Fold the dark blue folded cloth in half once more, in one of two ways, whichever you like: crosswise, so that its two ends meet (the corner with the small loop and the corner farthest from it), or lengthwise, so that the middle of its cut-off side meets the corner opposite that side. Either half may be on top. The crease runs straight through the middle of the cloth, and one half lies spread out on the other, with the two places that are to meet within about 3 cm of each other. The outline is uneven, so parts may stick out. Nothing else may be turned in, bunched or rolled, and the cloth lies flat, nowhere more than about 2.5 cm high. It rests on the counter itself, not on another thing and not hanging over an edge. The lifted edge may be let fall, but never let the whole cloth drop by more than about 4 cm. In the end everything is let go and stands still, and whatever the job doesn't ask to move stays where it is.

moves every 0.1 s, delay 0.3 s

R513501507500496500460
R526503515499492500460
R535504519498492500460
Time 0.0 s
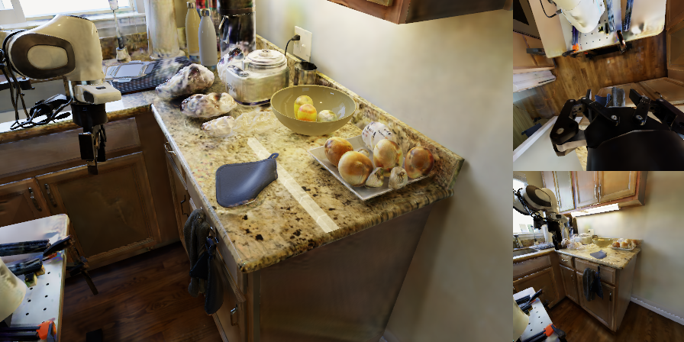C537 R395636432498596473481526595088e306536381

R522502511499495500465
R520500511499494499474
R524501514499492498484
R533505519499491499493
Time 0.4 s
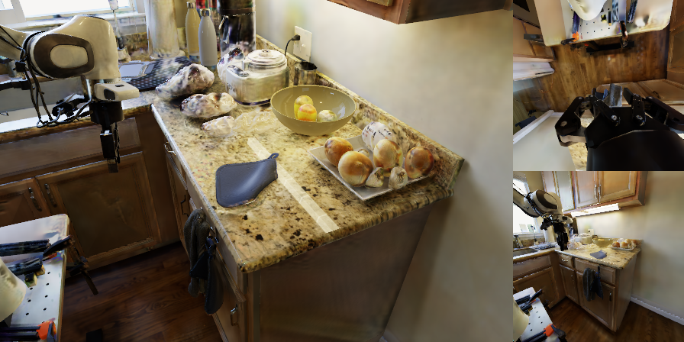C537 R405638438501596472472527592056e316534386

R523504510499495501500
R520502510499494500500
R524501514499491499500
R532505519499490499500
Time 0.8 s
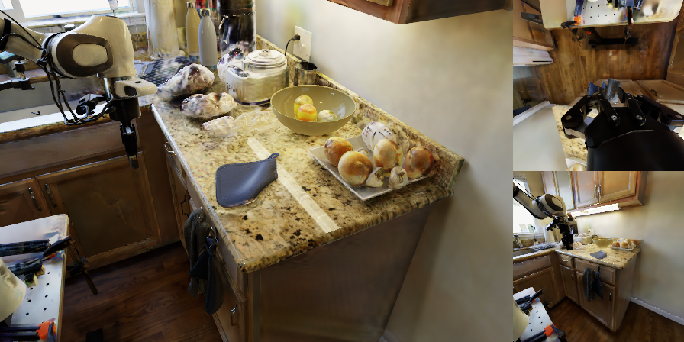C537 R416640444505596472462528588040e326532390

R523505511499494500500
R520503511498493499500
R524503514498490499500
R533507519499489499500
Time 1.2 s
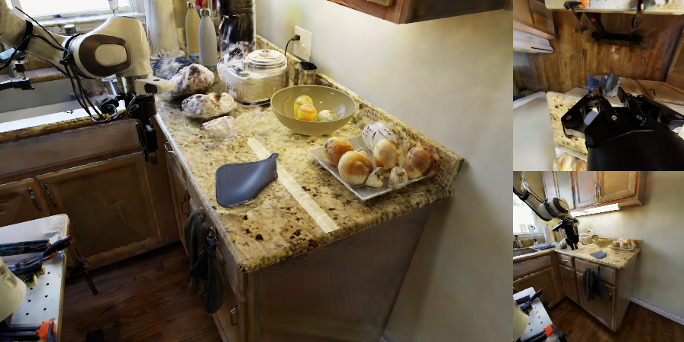C537 R424641449508595471453529583040e335532394

R523506510499494500500
R520504510499493499500
R523505514498489499500
R532510519499488499500
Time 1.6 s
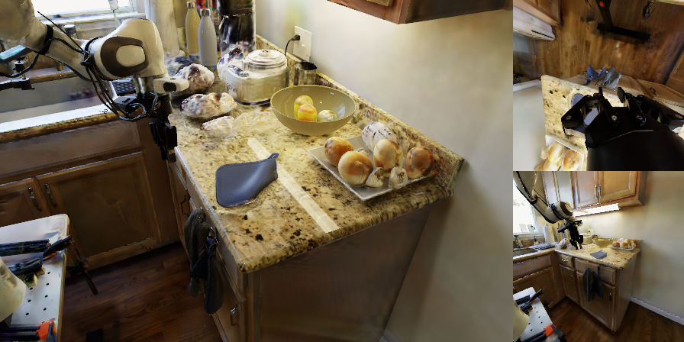C537 R436644455513595471442531575040e346534398

R533513517498487499500
R531509516498486499500
R525508514498489499500
R524510514499489499500
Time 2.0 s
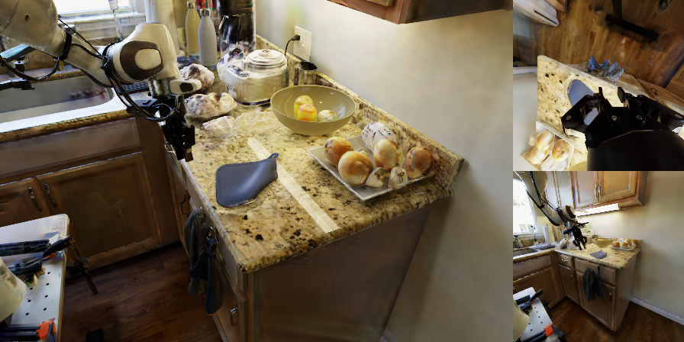C537 R446647461520594472430534563040e356537401

R522511512499488499500
R519510510499489499500
R514506506499493500500
R510505506499494499500
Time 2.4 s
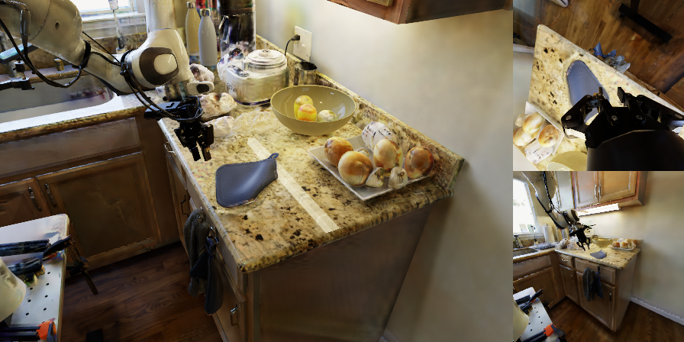C537 R456652467526593474420536548040e364540404

R509505506499494499500
R509507505499495499500
R509505503500496500500
R508503503500496500500
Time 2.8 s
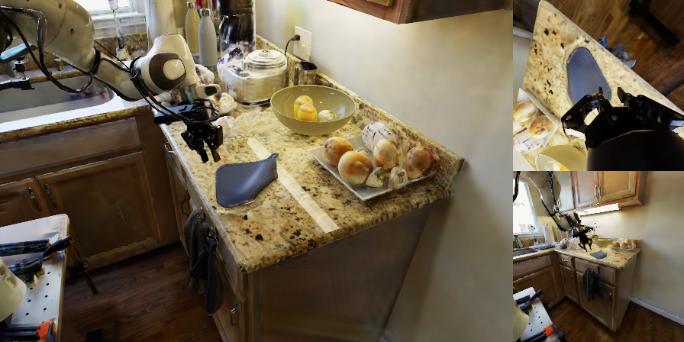C537 R461654470529592476416537539040e369543405

R506503503499496500500
R506504503499496499500
R506504504500496499500
R504502503
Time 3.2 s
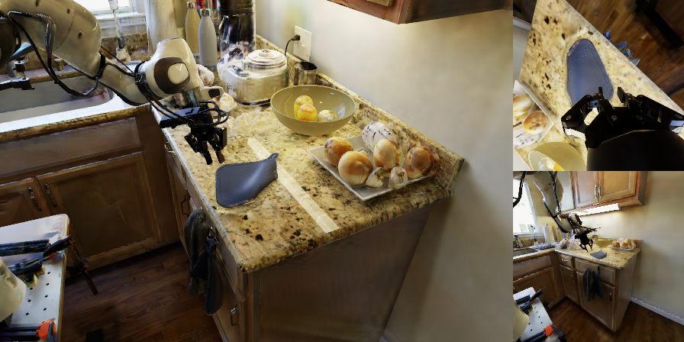C537 R463656471530592477413537534040e371544406

R503500500
hold
hold
hold
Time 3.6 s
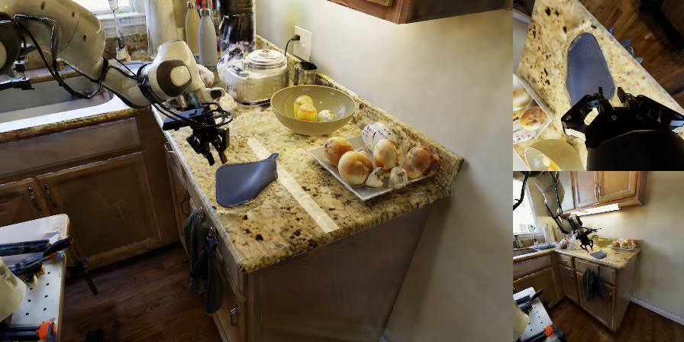C537 R465657472532592478413538531040e372545406

hold
R501502502
R502504503
R502506504
R501505503
R501505502
R501505501
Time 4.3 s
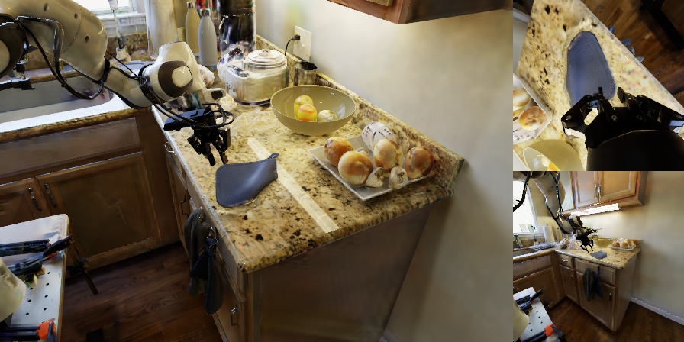C537 R465659473532592478412537530040e373546407

R501506501
R500506501
R500506501
R500506500
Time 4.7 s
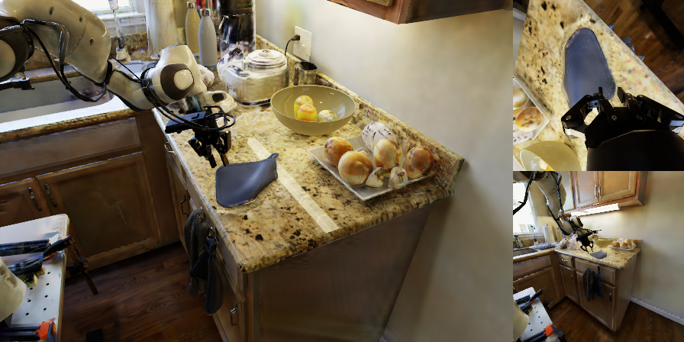C537 R466661473532592478412537530040e375547407

R500506500
R500507500
R500500500
hold
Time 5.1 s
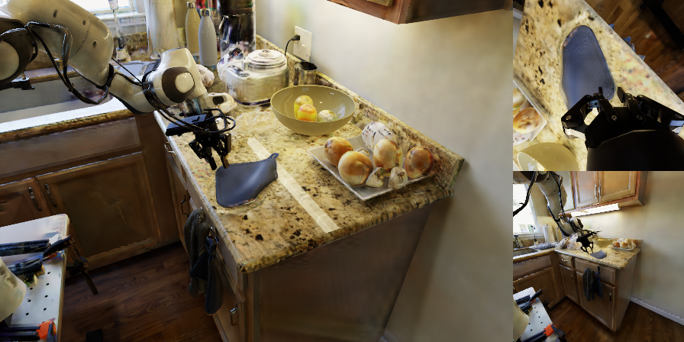C537 R466663473532592478413538530040e375547408

hold
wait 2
R500501500500500500460
R500502500500500500460
R500503500500500500463
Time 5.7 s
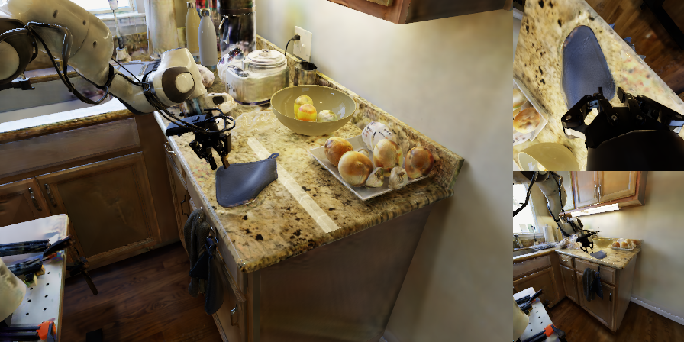C537 R466663473532592478413538530040e375547408

R500503500500500500473
R500501500500500500483
R500500500500500499492
R500500500500500499492
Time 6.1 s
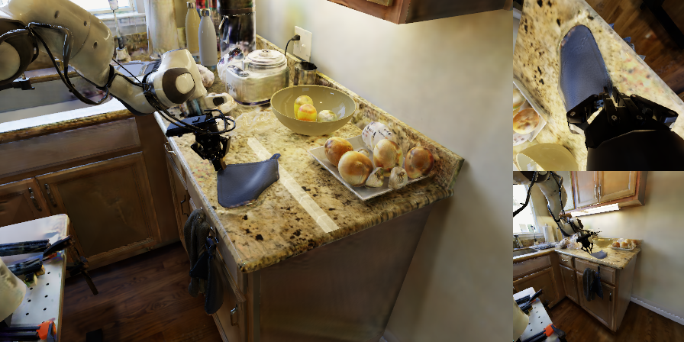C537 R466663473532592478412538530013e376547408

R500500500500500499492
hold
hold
R504479497503501505492
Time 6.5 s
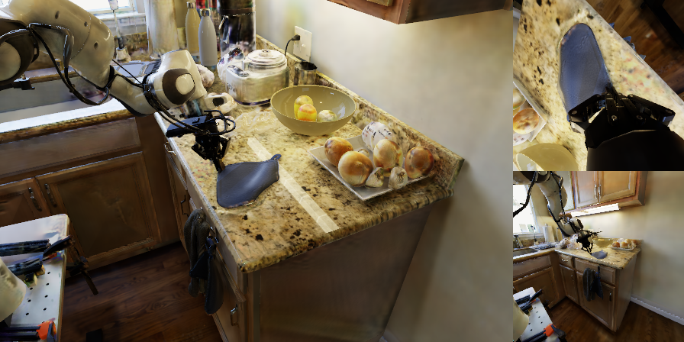C537 R466664473532592478413538530009e376547408

R509457494507501511492
R520448486510504514492
R525459482510506513492
R527480483509507511492
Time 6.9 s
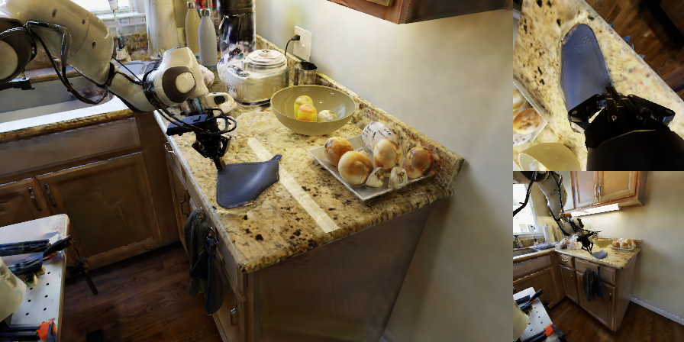C537 R468655472526595482411531533009e375547406

R527487484508509509492
R522491487506508507492
R523498487505508507492
R525503484505509508492
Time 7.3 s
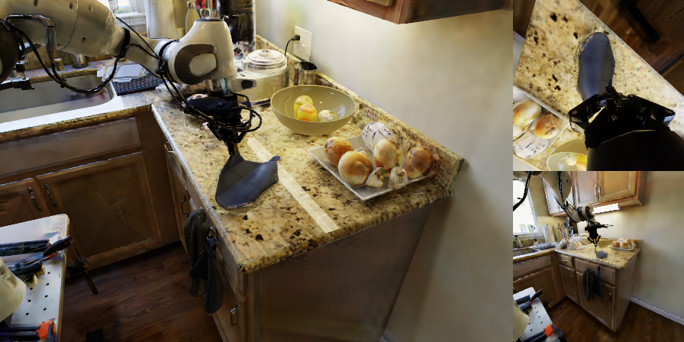C537 R478644465511599492412514545009e377546401

R525506485505508507492
R524510486506508507492
R520514489505508508492
R521517488505507508492
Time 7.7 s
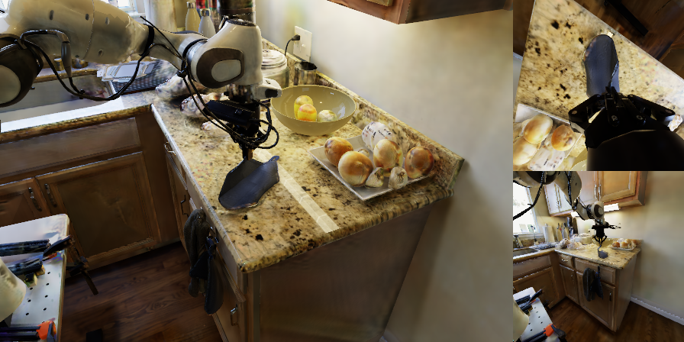C537 R489644457499600500419500559008e387554398

R514510493503504505492
R507508497502503504492
R503509498502504504492
R507515497503504504492
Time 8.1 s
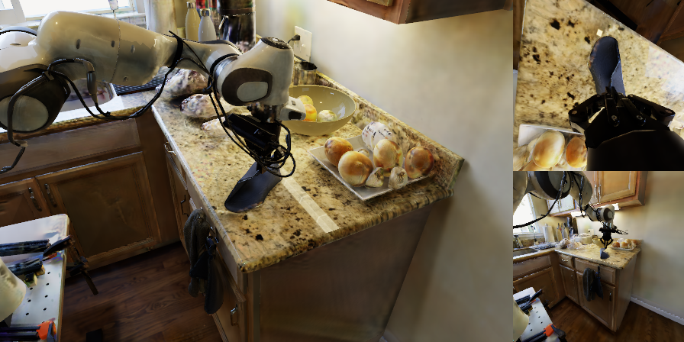C537 R497651452490599507426488566008e396562397

R507513496503503504492
R504507499502502503492
R503504499501502503492
R503505499501502502492
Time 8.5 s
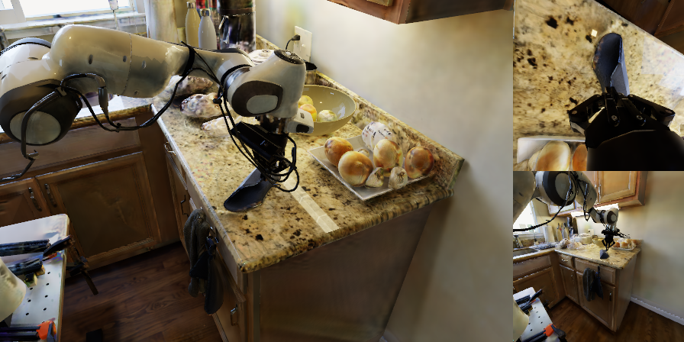C537 R499656450485598510430483570008e400567396

R503505499501502502492
R503505499501502502492
R503504499
R502502500
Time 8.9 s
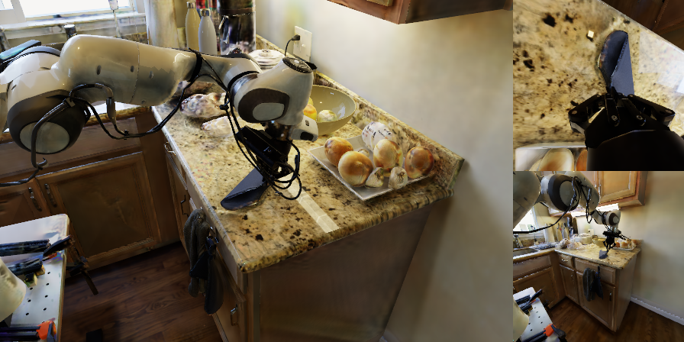C537 R500658450483598511433480572008e402571396

hold
hold
hold
hold
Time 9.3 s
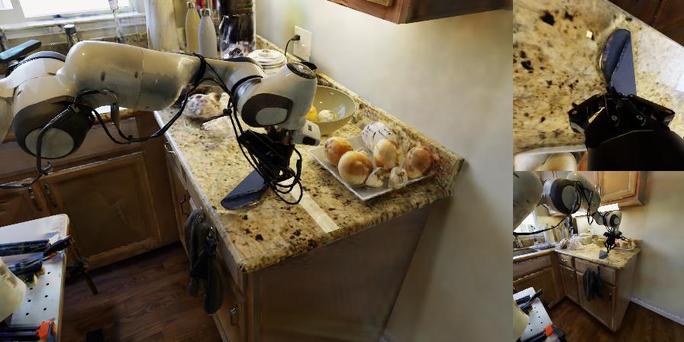C537 R501659450482598512434479572008e403572396

R501499499501500501540
R501499499501500501540
R503493498501500500540
R504487498500500500540
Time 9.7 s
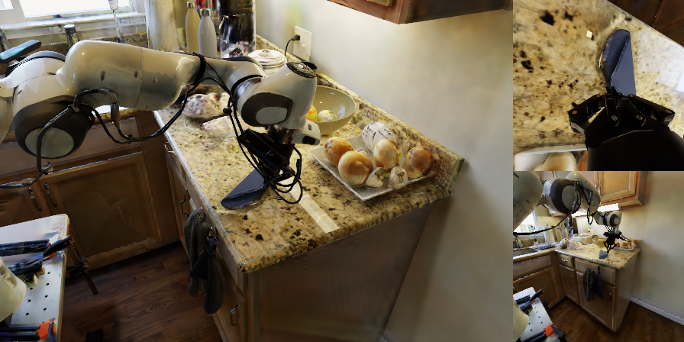C537 R501659450482598512434479572011e403572396

R504475497500500500540
R505467496500500500532
R505463496500500500523
R505462497500500501514
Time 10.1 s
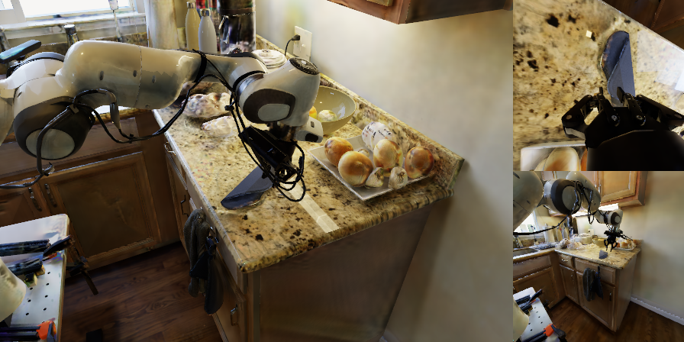C537 R502653448482597513434478572047e403573396

R503479499500500501505
R502496500
R501506500
hold
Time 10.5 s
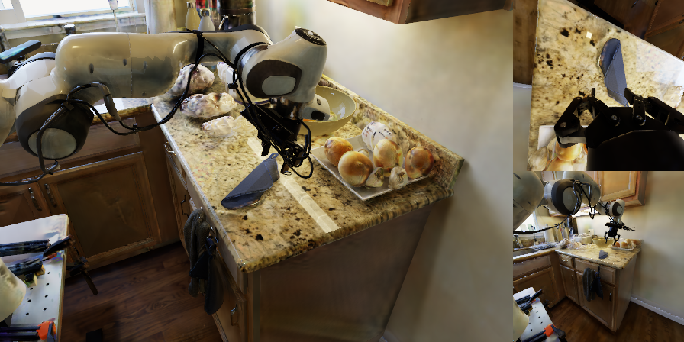C537 R504639447481597513434478572070e404573397

hold
hold
hold
hold
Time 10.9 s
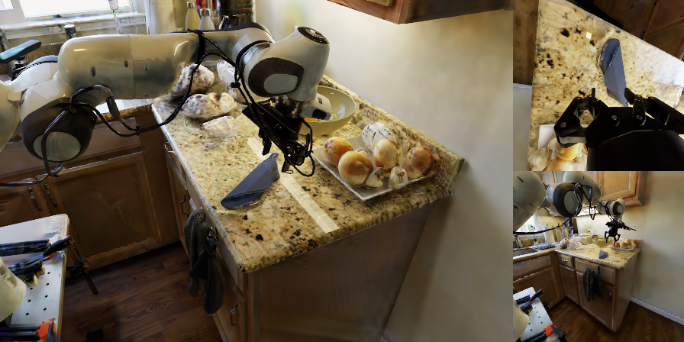C537 R504640447481597513434478572070e404575398

hold
hold
hold
hold
